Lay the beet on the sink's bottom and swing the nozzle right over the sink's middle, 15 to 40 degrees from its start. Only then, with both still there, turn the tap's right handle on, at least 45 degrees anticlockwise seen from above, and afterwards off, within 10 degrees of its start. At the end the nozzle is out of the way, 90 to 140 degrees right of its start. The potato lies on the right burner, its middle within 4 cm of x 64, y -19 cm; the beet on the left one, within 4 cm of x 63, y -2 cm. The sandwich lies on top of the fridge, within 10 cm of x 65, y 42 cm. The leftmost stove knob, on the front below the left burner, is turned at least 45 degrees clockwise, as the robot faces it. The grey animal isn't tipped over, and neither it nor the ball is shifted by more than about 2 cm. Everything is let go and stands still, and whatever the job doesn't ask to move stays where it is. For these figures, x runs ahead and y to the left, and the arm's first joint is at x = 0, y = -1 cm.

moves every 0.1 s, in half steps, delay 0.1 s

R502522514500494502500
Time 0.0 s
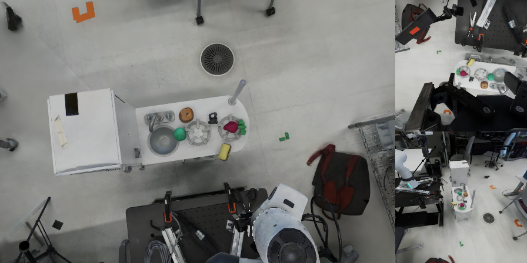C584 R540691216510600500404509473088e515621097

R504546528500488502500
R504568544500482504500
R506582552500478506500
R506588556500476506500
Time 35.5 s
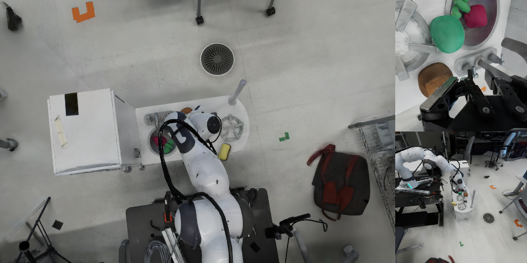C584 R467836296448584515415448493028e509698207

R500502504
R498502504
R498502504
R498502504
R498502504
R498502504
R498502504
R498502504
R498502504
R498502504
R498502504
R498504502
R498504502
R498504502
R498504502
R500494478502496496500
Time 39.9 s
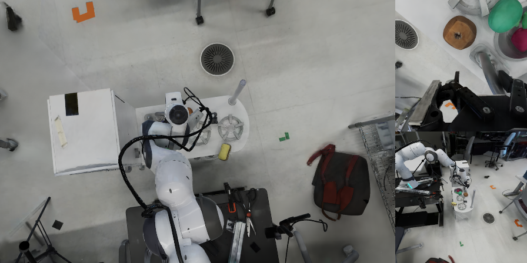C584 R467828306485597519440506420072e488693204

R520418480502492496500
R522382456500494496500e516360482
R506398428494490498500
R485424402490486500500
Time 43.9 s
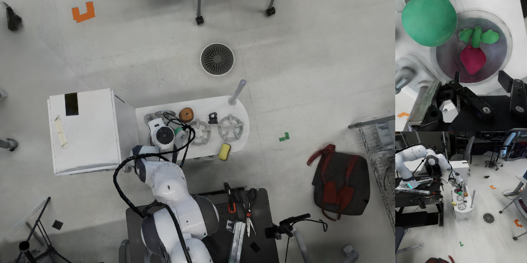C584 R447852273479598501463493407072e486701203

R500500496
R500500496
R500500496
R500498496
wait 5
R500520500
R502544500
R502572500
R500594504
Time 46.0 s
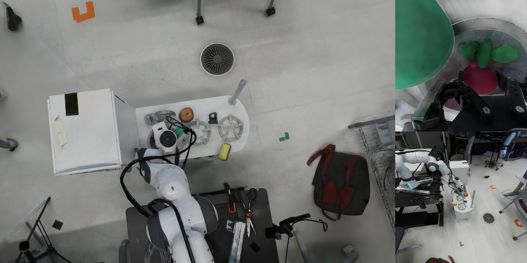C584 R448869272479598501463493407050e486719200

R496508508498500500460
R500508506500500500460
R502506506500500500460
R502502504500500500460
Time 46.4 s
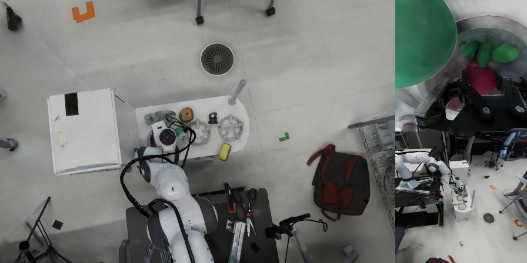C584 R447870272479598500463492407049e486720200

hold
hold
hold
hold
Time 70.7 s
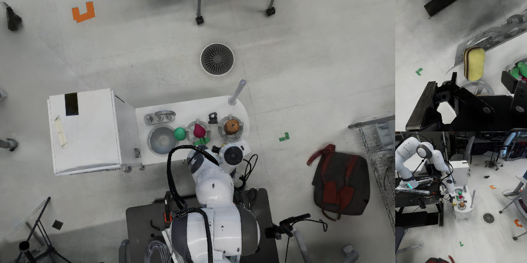C584 R531839257501600504405500532081e508678205

hold
R502518500
R502536502
R502556502
R504572504
R504580506
R504584508
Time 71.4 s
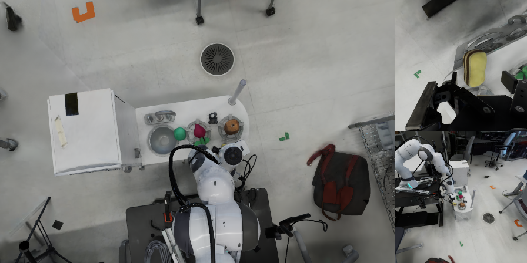C584 R531847256500600504405499532081e509684206

R504578510
R504570512
R504548512
R504526512
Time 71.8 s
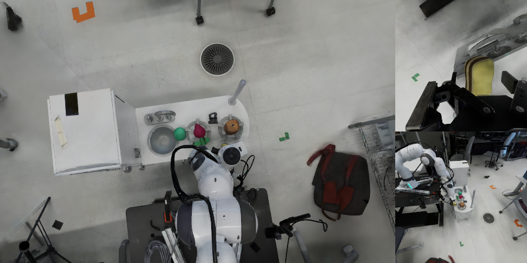C584 R531857256501600504405499532081e510693207

R504510512502498498460
R504502510502498500460
R502498508502498500460
R502498504502498500460
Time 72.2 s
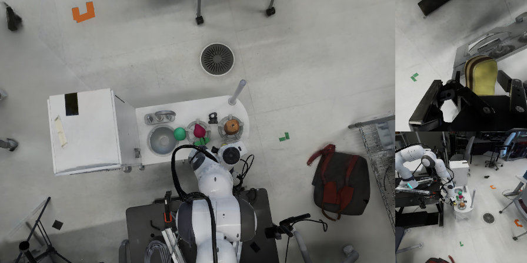C584 R531858257501600504405499532064e510696207

R502500502500498498460
R502500500500498498460
R500500500500498498460
R500500500500500498460
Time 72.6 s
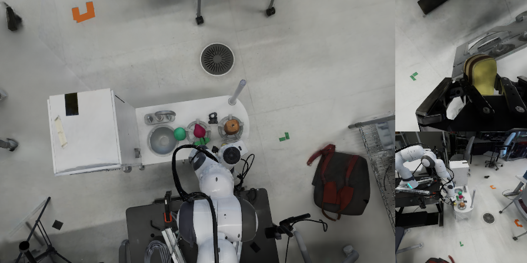C584 R531858257501600505405499532044e511696207

R500500498500500500460
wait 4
R500474498
R498448496
R480406496
R462368494498496500490
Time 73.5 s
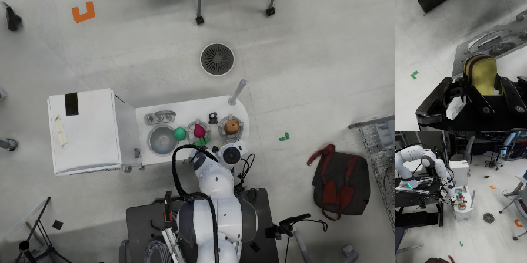C584 R532856258501600506405499532044e510692207

R430348492
R408344488496494500490
R424382478494498502490
R420388472492500502490
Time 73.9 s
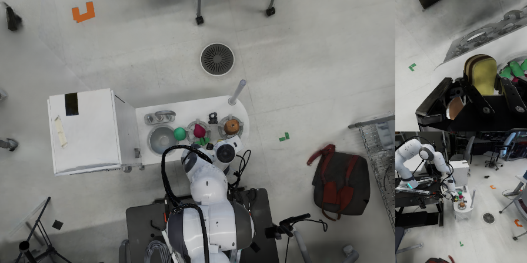C584 R521838262502600508403499526044e503679204

R422390472492500502490
R414380478494500502490
R402368483494498502490
R394362483494498502490
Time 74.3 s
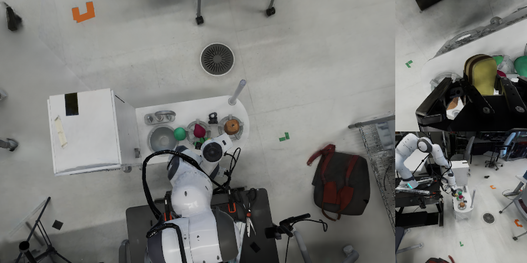C584 R511827263502600508403500523044e494668200

R394360481494498502490
R396362479494498502490
R400364477492498502490
R404368477492498502490
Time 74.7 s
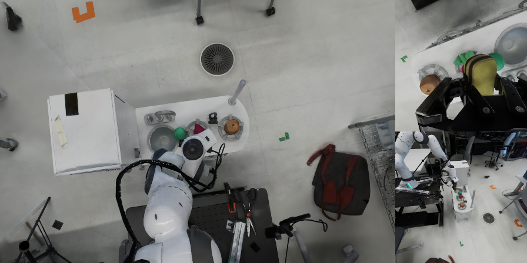C584 R494809265502600508402500519044e483656190

R404368479492498502490
R404370481494498502490
R404370481494500502490
R404372481494500502490
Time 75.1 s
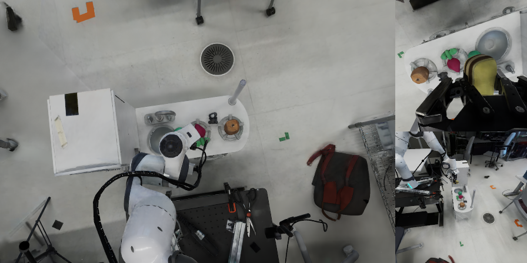C584 R478792266501600508401500514044e477646179

R404374481494498502490e512434430
R404374485494498502490e516442438
R404374489494498502490
R402376493494500502490
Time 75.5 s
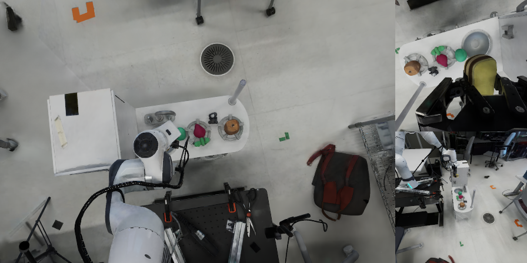C584 R460773267501600508400500509044e476638169

R396380497494498502490
R402400497494500500490
R410420498494500500490
R420436500494500498490
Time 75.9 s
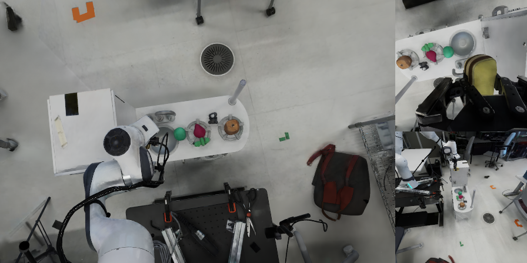C584 R443757268499600508400498506044e476634164

R448456498494502498490
R444466502494502496490
R436472504494502496490
R420474506494500496490
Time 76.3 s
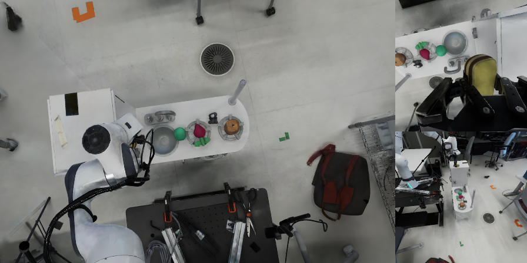C584 R434751268498600507400498504044e474635163

R434482504496502496490
R428488506496502496490
R424492508496502496490
R412492512496502496490
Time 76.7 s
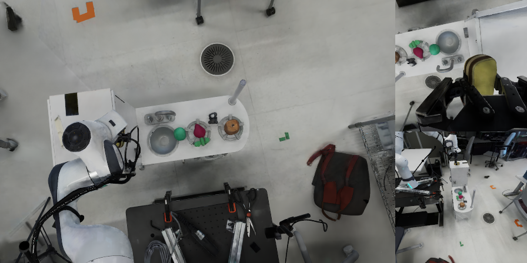C584 R425749269498600507400498502044e471637164

R430494510496502496490
R424498510496502496490
R420500510494502496490
R410500512494502498490
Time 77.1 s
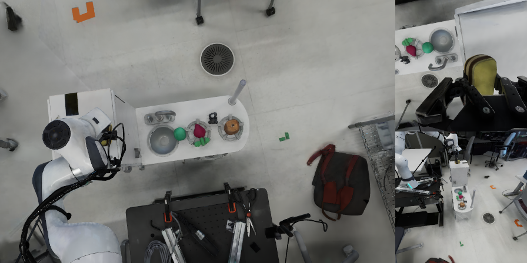C584 R414749271499600507400499500044e466642166

R428500510494502498490
R442518510496504498490
R456530508494504500490
R462536506494506500490e484544528
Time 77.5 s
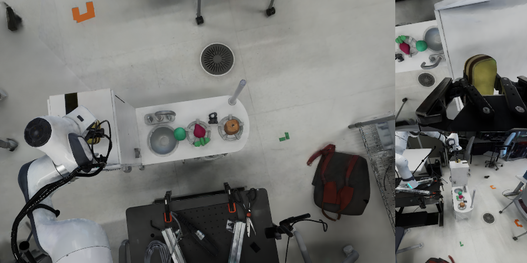C584 R404750273500600508400500498044e462648169

R464534504494506500490
R474520504494506502490
R484516504496504500490
R490512502496504500490
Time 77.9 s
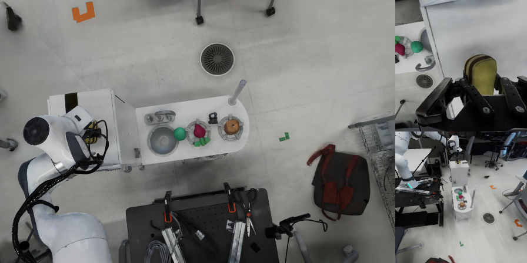C584 R400756273500600507400500498044e459653171

R492512500496506500490
R492512500496506500490
R492514500496506502490
R492514500
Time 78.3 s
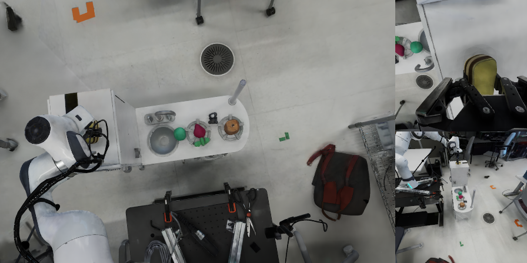C584 R400759273500600506400501498044e459654172

R492512502
R490506502
R490502502
R488498500
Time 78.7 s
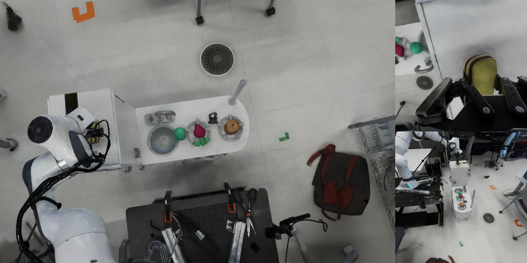C584 R400761274501600506400501498044e458656173

R488496500
R488496500
R488496500
R490496498
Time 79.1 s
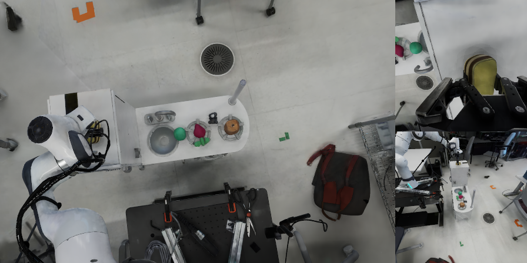C584 R399761274500600506400500499044e458656173

R494498498
hold
hold
R502500496
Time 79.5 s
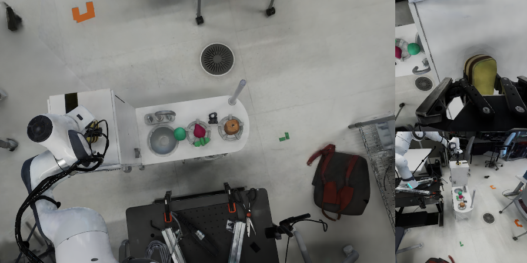C584 R398761274499600505400499501044e459656173

R502500496
hold
hold
R502498498500498498535
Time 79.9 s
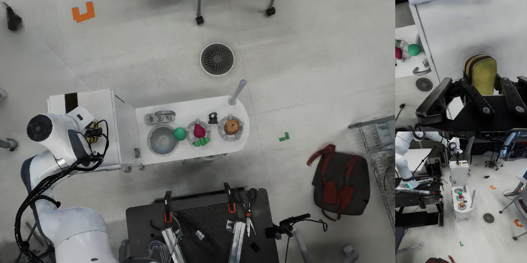C584 R398761274499600505400499501044e458656174

R502498500500498500535
R502498500502498500535
R502500500502498500528
R502500500502498500519
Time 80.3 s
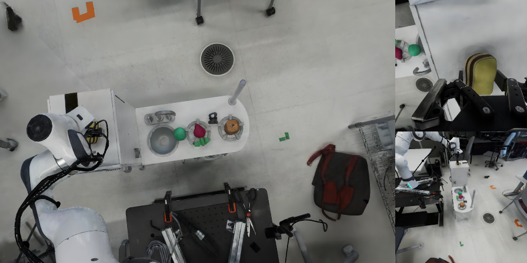C584 R398761274499600505400499501068e458656174

R502500500502498500510
hold
hold
hold
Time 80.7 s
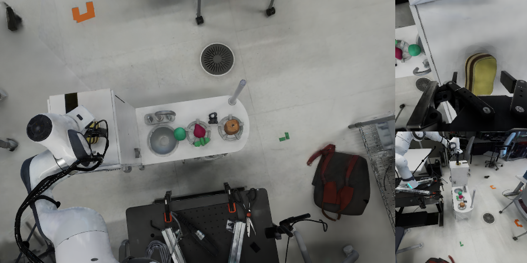C584 R398761274499600505400499501078e458656174

hold
hold
hold
hold
R502498496
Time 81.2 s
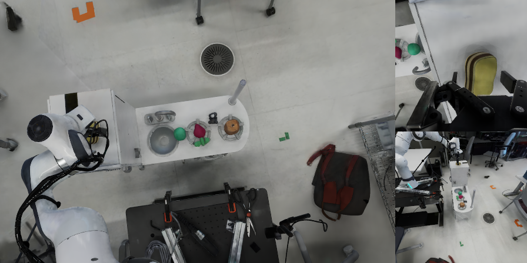C584 R398761274499600505400499500078e459656173

R502470496
R502444496
R520406494
R540378488
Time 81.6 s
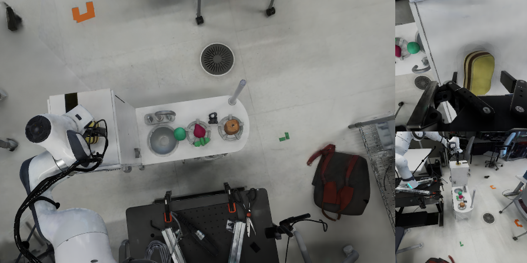C584 R398756275498600507400498499078e460653172

R570398484494500498500
R592428482492498498500
R606460481492498496500
R582484482492498496500
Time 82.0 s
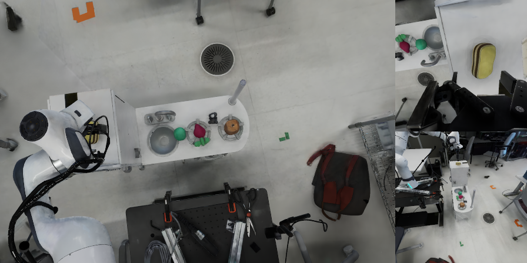C584 R406744275499600507400499499078e464646170

R582492484492498498500
R582494486494496500500
R594492489496496500500
R574490494
